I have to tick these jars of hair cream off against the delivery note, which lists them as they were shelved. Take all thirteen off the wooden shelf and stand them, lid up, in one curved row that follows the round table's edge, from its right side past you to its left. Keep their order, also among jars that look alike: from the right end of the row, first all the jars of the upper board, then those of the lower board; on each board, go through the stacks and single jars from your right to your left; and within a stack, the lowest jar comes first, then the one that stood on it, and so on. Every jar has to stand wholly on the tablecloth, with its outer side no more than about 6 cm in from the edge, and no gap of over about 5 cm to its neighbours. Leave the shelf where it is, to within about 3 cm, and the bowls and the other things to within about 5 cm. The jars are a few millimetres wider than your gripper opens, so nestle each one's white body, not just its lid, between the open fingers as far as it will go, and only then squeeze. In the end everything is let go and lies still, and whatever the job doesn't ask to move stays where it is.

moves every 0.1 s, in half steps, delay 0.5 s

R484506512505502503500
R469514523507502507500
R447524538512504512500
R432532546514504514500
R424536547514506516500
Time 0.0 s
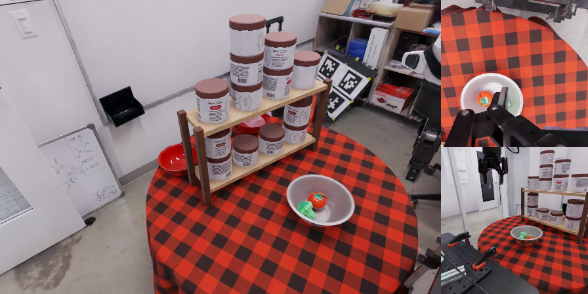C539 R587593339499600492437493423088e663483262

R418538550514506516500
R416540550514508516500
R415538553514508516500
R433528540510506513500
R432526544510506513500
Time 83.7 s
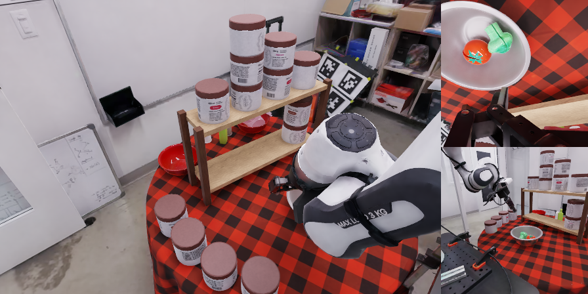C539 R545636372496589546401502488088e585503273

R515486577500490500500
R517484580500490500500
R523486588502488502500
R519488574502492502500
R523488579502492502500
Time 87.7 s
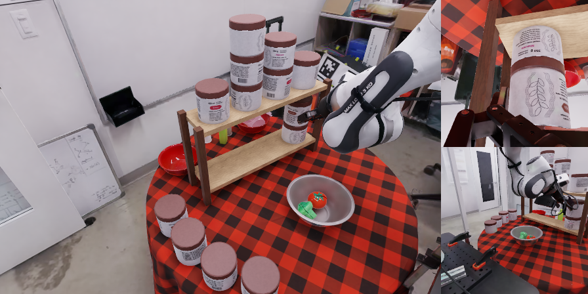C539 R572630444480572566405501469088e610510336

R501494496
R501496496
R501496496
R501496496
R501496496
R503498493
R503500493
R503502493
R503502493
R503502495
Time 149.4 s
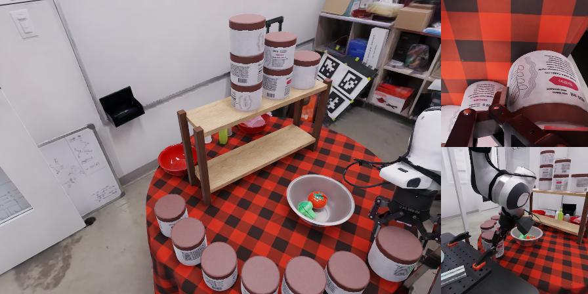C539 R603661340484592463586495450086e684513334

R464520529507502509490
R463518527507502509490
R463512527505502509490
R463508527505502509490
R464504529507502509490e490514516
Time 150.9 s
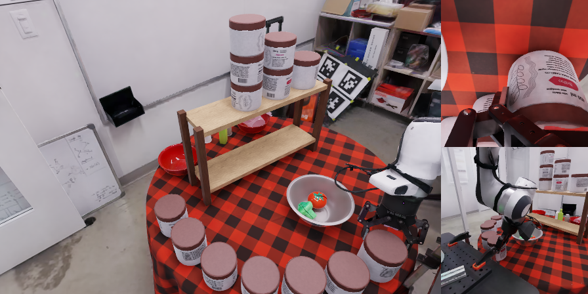C539 R598668343481592466586499450086e681520341

hold
hold
R504498499500500500514
R504498501
R504498501
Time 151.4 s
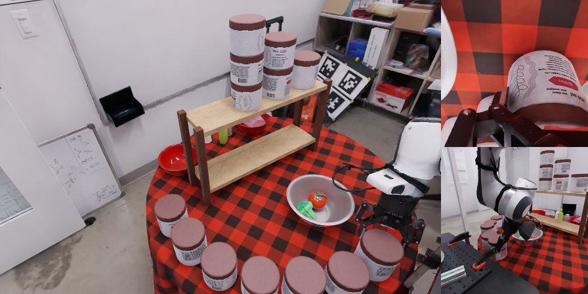C539 R597668344480592466586499449086e681521342

R504498501
R506500501
R506500499
R514488510
R519476522
R527444535500502500500
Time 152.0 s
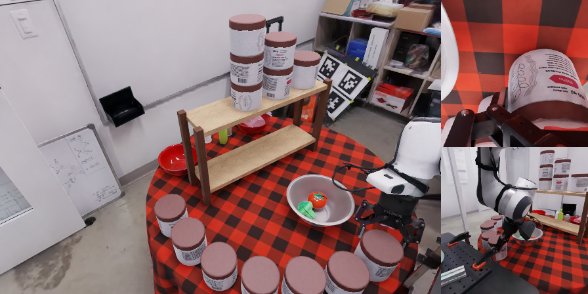C539 R597668344480592466586500449088e681521342

R536416541498506498500
R537384545499514496500
R536366541499520496500
R507370537501530492500
R481382535503536490500e455398422
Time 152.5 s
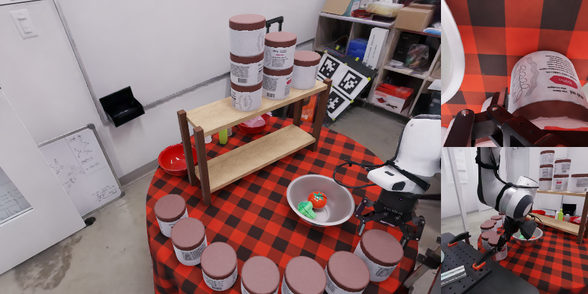C539 R598665347478592467585501447088e684519338

R450402535504542485500e426408452
R431416538505548481500
R421424544507552479500
R418428550507554481500
R417428558507554481500
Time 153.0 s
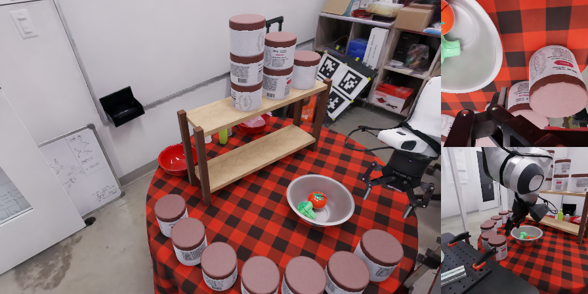C539 R598642359471592473574504433088e688508324

R415424567507554481500
R413418573505556481500
R414412575505556481500
R417406572504556483500
R421402570502556484500
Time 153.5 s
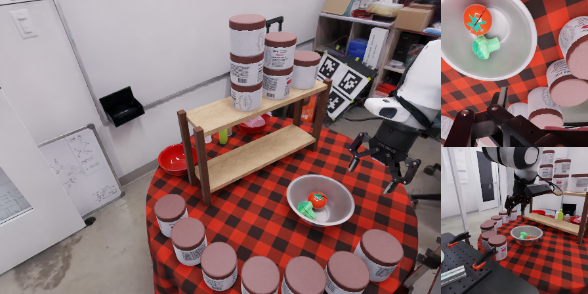C539 R583626366472595484550501414088e677497318

R425394567500558484500
R427390567500558486500
R428382565500558488500
R430376562501558490500
R435368558499558494500
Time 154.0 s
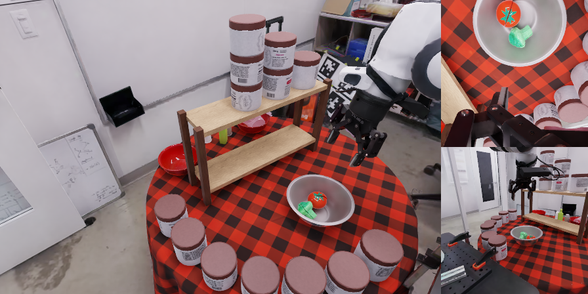C539 R566609378475597496514500401088e661488314

R437362555499558496500
R443356553500558498500
R445354552500558500500
R446350548502556500500
R446348548502556502500
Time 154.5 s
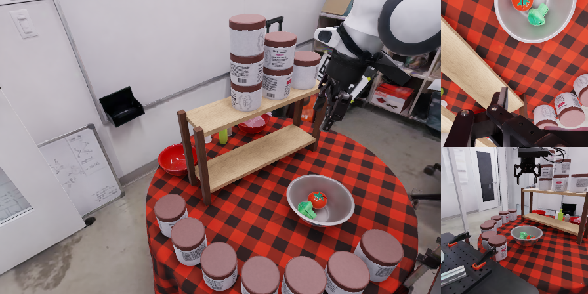C539 R555591388478597504482500402088e649484309

R444346548505556503500
R444346548505558505500
R443370555507552507500
R442394561508544511500
R450442549504528514500
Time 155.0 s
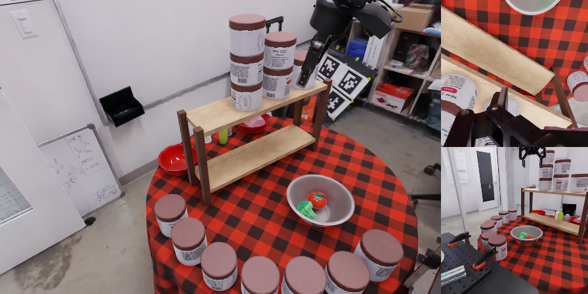C539 R546567399479597512449500414088e640482305

R461480540500516512500
R474504528497506508500
R475508524497502508500
R473504520499500508500
R473502520501500508500
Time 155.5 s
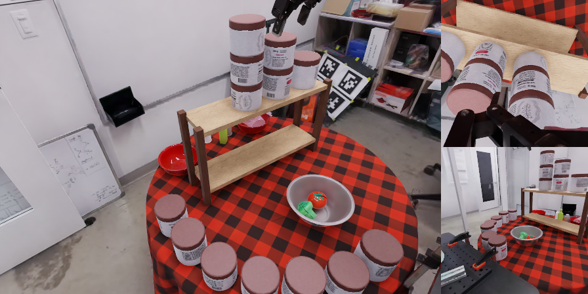C539 R535544409480594528425504434088e636483307

R472500518503500508500
R476500516503500506500
R479500511
R483498508
R485498506
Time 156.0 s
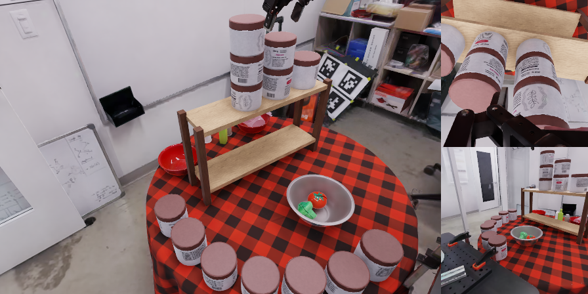C539 R533546413478593529423501436088e637485313

R487496506
R487496506
R487496506
R488496504
R492498503
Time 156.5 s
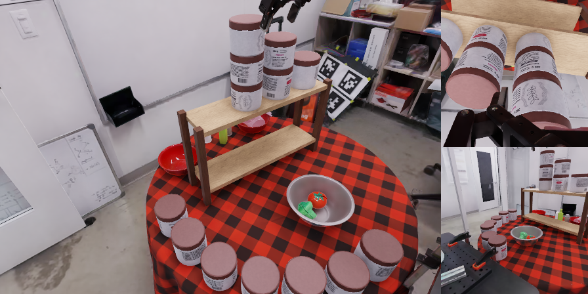C539 R532546414476592530423501436088e637486315

R496498501
hold
hold
hold
hold
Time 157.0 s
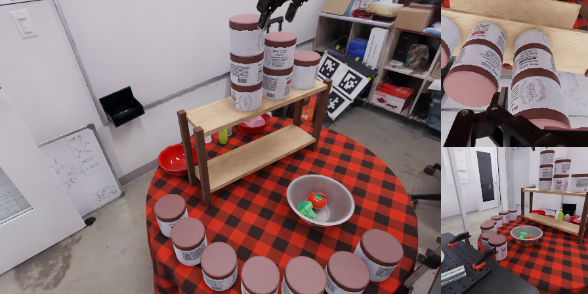C539 R530546415475592530423500436088e637487315

hold
hold
hold
R504500497
hold
R504500497
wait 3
R495510507
R490520516
R478538527
R467550537
R465548535
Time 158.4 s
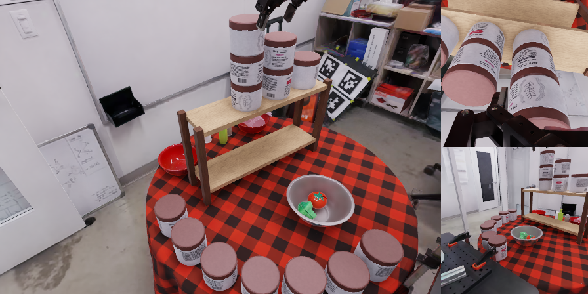C539 R530546415475592530423500436088e636487317

R461542536497498507500
R461532536497498507500
R463524536497500507500
R464520531497500507500
R467514527
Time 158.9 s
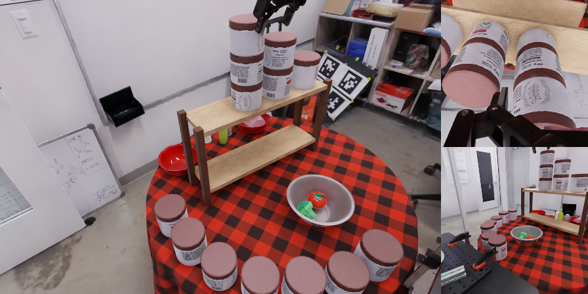C539 R529551418478592531422503437088e635489320

R473512524
R475508524
R475508522
R475508522
R478508517
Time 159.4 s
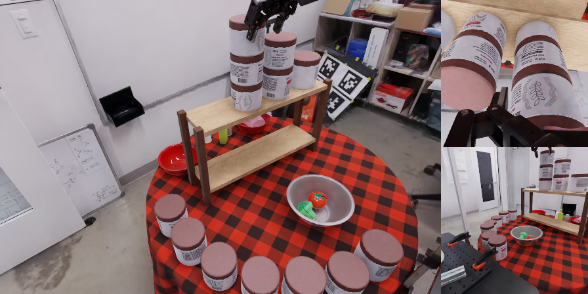C539 R524555423476592531422501437088e633494327

R484508512
R487508510
R489508508
R491508507
R491508505
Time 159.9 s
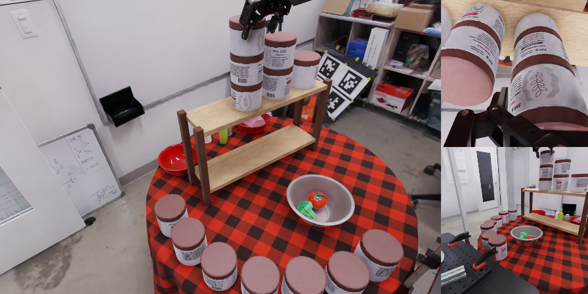C539 R522555426476592531422501437088e632496330

R491508505
R492506503
R496504503
hold
hold
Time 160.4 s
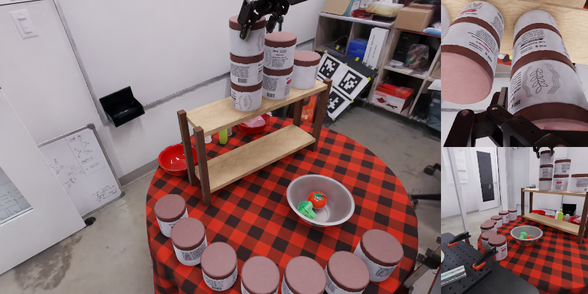C539 R521555426476592530422500437088e631498332

hold
hold
hold
hold
hold
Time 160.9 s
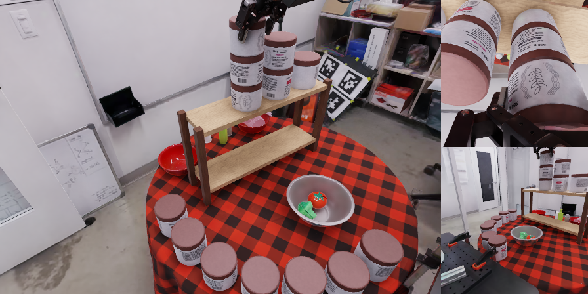C539 R520556427475592530422499437088e630499333

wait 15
R502502500500500500460
R502502500500500500460
R500502500500500500460
R500502500500500500460
R502484500500498498460
R504464497
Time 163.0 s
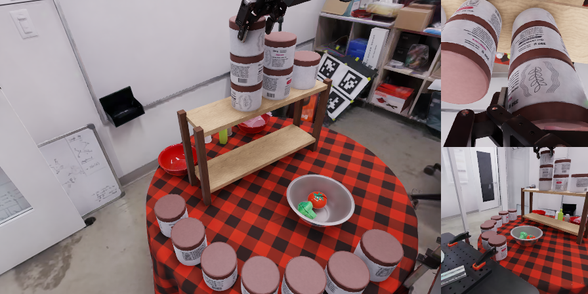C539 R520556427475592530422499437086e630498332

R515458480497494496490
R525452460495488495490
R536456438491482495490
R545464421489478493490
R554474410489476492490
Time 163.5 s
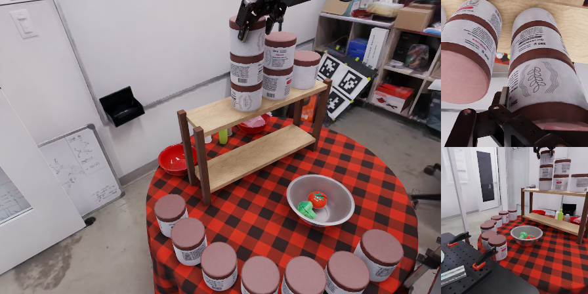C539 R520556427476592530422500437086e631498332

R542482429493482493490
R542486427493482493490e516454427
R546488423493480493490e511452418
R552488414491476491490
R545484431495482493490
